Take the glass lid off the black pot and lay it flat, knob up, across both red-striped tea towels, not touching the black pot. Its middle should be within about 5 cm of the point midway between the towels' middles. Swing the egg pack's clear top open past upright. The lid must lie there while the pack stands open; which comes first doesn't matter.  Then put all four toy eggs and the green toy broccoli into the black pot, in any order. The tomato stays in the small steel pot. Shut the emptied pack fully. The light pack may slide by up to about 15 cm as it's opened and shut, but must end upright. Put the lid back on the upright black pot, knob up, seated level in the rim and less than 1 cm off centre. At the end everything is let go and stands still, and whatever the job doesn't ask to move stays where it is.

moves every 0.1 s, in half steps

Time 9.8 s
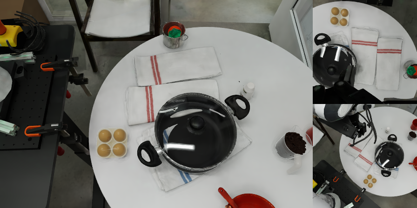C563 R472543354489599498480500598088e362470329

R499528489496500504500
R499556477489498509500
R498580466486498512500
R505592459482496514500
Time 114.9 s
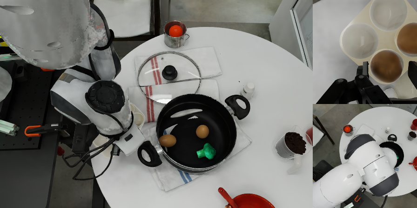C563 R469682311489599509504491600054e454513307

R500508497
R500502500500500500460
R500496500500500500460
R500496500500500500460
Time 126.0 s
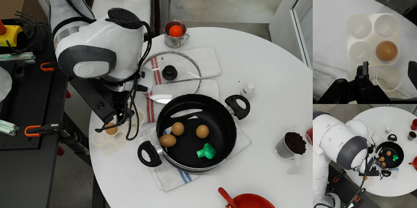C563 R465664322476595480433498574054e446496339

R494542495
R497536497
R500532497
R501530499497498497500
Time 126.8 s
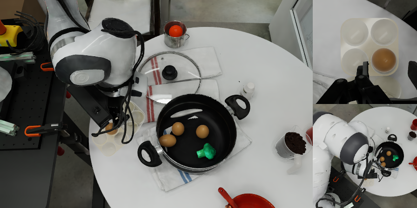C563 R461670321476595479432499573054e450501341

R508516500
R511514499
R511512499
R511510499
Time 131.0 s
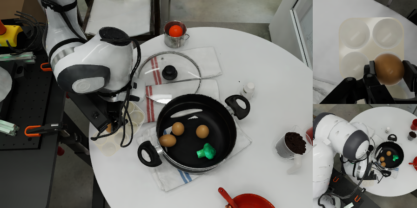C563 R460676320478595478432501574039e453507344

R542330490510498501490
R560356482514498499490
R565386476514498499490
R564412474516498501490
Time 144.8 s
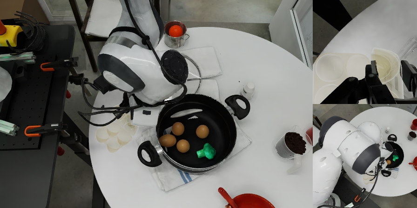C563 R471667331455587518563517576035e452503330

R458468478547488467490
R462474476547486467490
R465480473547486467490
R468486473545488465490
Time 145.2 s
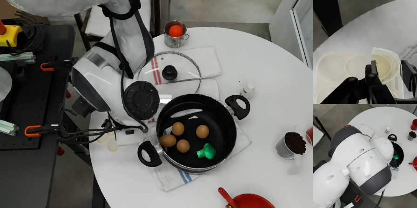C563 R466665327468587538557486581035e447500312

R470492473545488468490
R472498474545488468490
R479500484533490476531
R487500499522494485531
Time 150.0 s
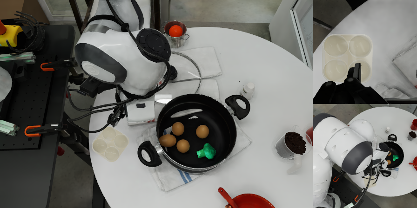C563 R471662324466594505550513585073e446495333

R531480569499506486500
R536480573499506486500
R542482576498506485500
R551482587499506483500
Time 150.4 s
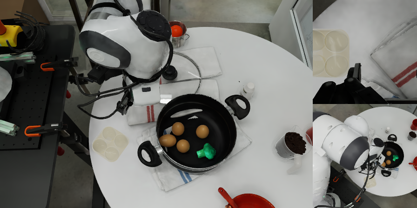C563 R479662334475597504551510586073e446495338

R536484571498506487500
R539486573498506487500
R542490573498504487500
R549492583498504485500
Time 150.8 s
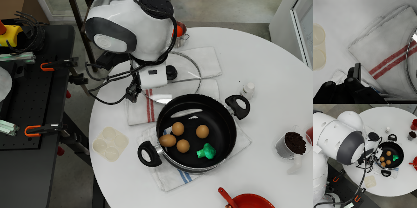C563 R486660344482598503551507586073e445495343

R536494568498506487500
R536498571498506487500
R542502573499506486500
R550502581498504485500
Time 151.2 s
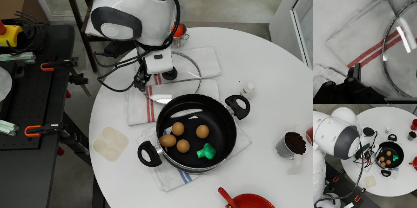C563 R493660353489599502551504586073e445497348

R538502565499504489500
R538506568498504490500
R543510569498506490500
R548512569497506489500
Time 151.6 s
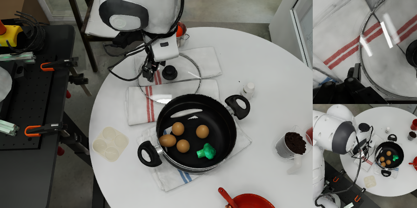C563 R499662363495600501551502586073e445500354

R539510558498506490500
R534514552498504493500
R529516543498504496500
R527514538498506496500
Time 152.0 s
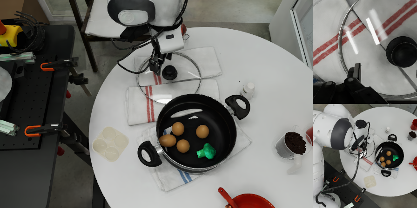C563 R505664370498600501550500586073e446504358

R526512534499506499500
R520510532
R515508528
R510504525
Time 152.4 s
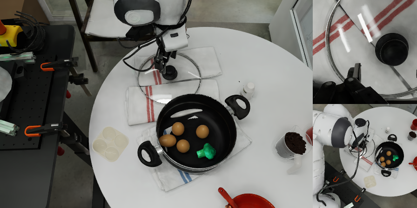C563 R508666373500600501551499586073e448507361

R505502524499504501500
R505502524
R504500525
R501498520
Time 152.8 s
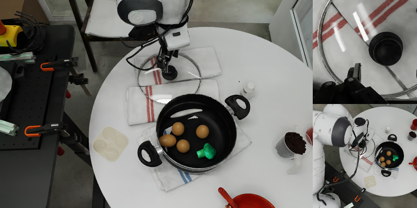C563 R510668375501600501550499586073e448509362

R496496516499506501500
R493494510500506503500
R492492509500506503500
R493492510
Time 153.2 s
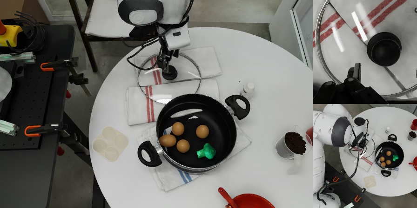C563 R510668376501600501551499586073e448510362

R493490510
R493492510
R493492507
R493492505
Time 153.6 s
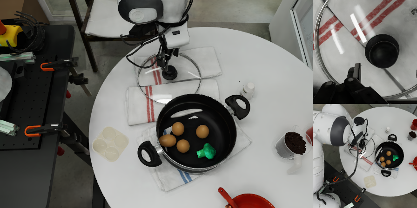C563 R510668377500600501552499585073e448510363

R496492502
R497492497
R499492499
R499494499
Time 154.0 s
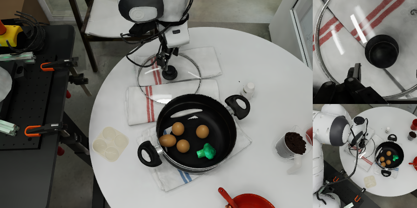C563 R510668377500600501553500585073e447509364

R496496499
R496498499
R496500499
R496500499
R496500499
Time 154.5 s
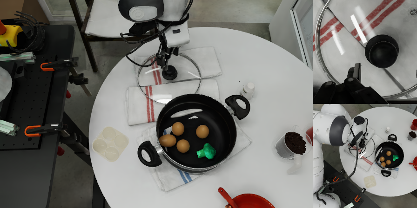C563 R510667377500600501553500585073e447509364

hold
hold
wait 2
R501520501
R503540500
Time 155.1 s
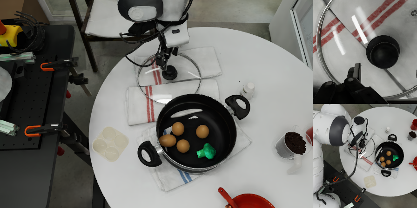C563 R509667377499600500553500585073e447509364

R503540500
R506552503
R513556504
R519558506
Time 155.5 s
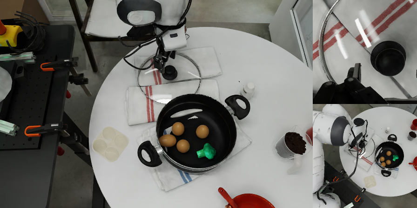C563 R507671376498600500553501585073e448511364

R520552505
R522548506
R520544508
R520542508
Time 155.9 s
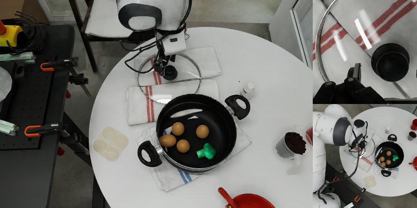C563 R507675376498600500553501585073e450515364

R519542506
R519544506
R519538506
R519534506
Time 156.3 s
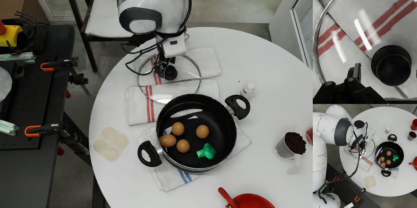C563 R508678376498600500553501585073e451517365

R519528506
R519524506
R516522506
R516520506501498496460
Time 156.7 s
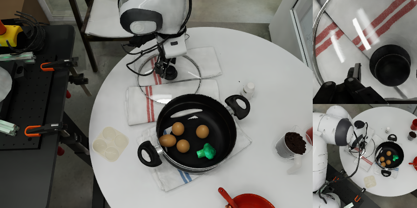C563 R508679377499600500553501585071e452518365

R513520504500498497460
R509516502500498497460
R506510503501498499460
R501504501500498500460
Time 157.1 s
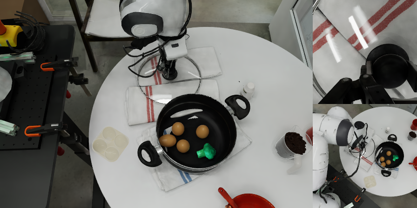C563 R510681377500600500553500585046e452520365

R500500500500498500460
R500500500500498500460
R500500500500500500460
R500474500
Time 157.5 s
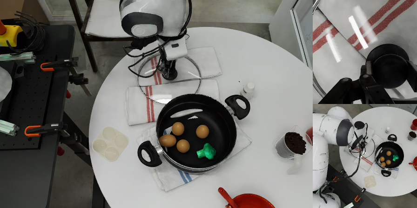C563 R510681377500600500553500585046e452520365

R500450500
R500402500
R500354500
R495314493
R483338489
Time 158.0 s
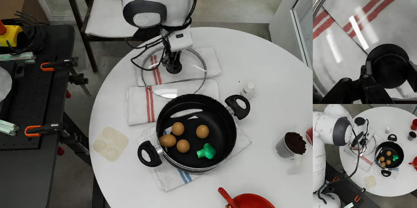C563 R514669378502600501552498585046e449512364

R472332486
R471338460497500506490
R479334437497500506490
R478368442496500504490
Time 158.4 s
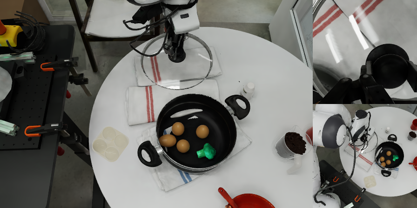C563 R515653376502600502552498585046e442500361

R483390430
R482414424
R488428413497500506490
R488440427
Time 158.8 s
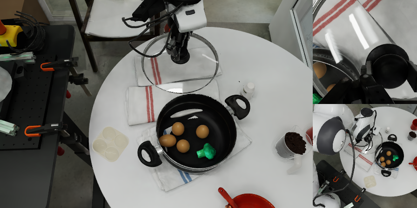C563 R517642365502600501552499585046e438492355

R492448422
R498454419
R500458411
R497462427
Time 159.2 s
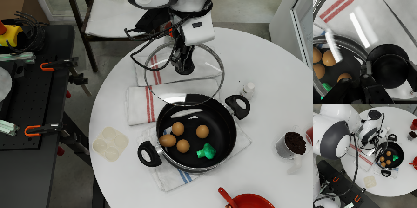C563 R519640353501600500552499585046e439491350

R499462424
R504464422
R509464416
R508464432
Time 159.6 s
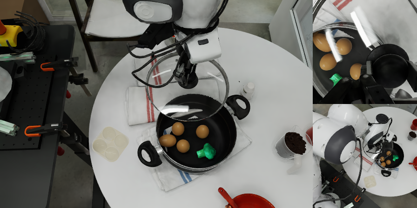C563 R521640341501600500552499585046e440491345

R512466427
R512470424
R516474420
R512476430
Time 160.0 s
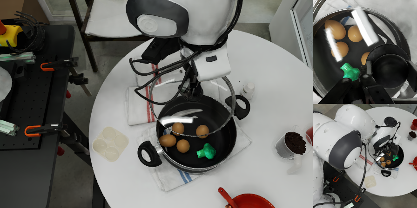C563 R524639330501600501552499586046e442492341

R513478436
R512480446
R511480456
R508480461
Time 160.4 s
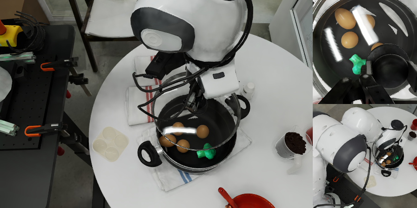C563 R526639322501600500552499586046e443493337

R508480467
R506478473
R505478477
R503478479
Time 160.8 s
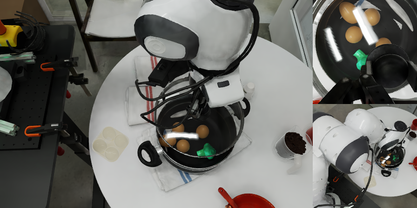C563 R528639318501600500552499586046e445494336

R502478480
R502478477
R501476482
R498476487
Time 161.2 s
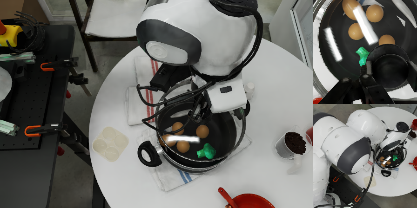C563 R528639315501600500551499586046e445494335

R497476494
R497476497
R496476499
R496476499
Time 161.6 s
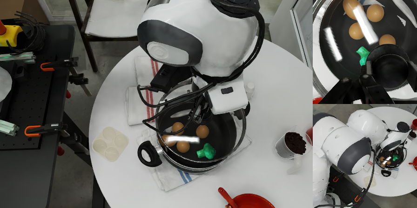C563 R529639315501600500551499586046e445494334

R496476499
R494478497
R493482499
R493488502
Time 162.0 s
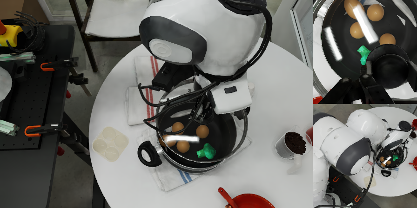C563 R529637314500600501552499586046e444493334

R493494502
R492500503
R492502500
R494504500
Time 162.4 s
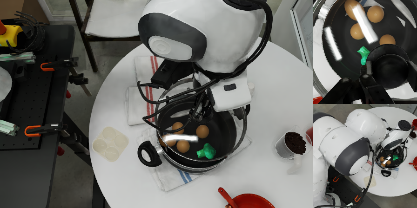C563 R528636315499600500552500585046e444493335

hold
hold
R504498498
R504498498
hold
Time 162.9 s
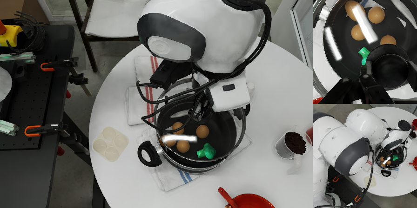C563 R528636315499600500552500585046e444493335

R503524500
R503550500
R504574501
R507588501
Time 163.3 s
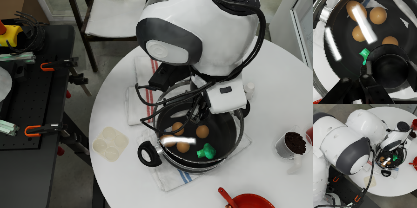C563 R527640314499600499552501585046e445494335

R510578504
R514572502
R520562502
R524548503506502497490
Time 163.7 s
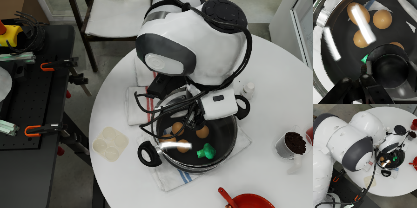C563 R525647314498600498552503586046e449498335

R524542503506502497490
R521540503506502497490
R520540505506502497490
R519542503
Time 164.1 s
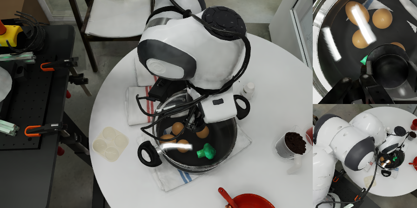C563 R526651314498600498552502585046e451501335

R517542505
R519544503
R519544503
R519542503
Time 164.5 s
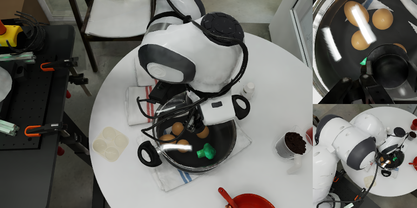C563 R526654314498600498552502585046e452503335

R517536505
R516530504
R516524504
R516522504
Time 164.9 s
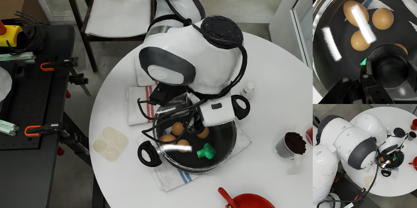C563 R526655314498600498552502585046e453504334

R514522505
R514522505
R513520504
R507518501
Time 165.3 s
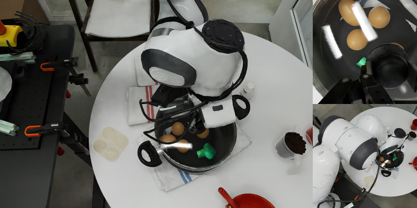C563 R528657315500600500553500585046e454505334

R503514500
R500506500
hold
hold
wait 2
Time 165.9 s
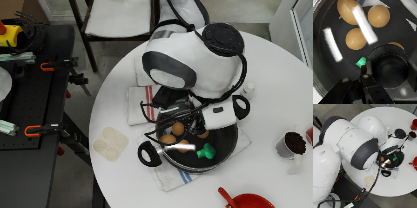C563 R528657315500600501553500585046e454506333

R500500500500498500527
R500498500500498500527
R500496500500498500527
R497496500499500501520
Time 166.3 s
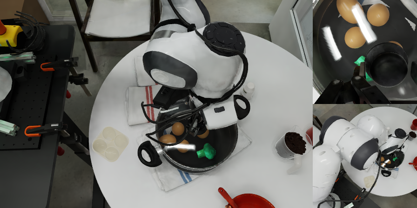C563 R529657315500600501552499586061e454506333

R494450500499502501511
R493406499
R489360501
R480328501
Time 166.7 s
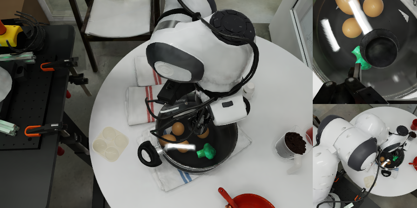C563 R532650314503600501552498586072e452503333

R468362503499502507500
R456408503499504507500
R450458501498504509500
R450488498496504510500
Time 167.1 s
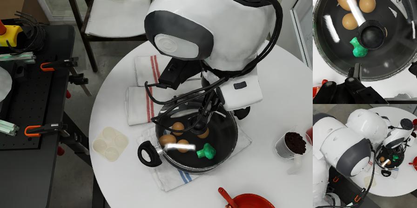C563 R533633315504600503551496586072e444493334

R457498496495504509500
R463496496495504509500
R472492498496504507500
R483488501
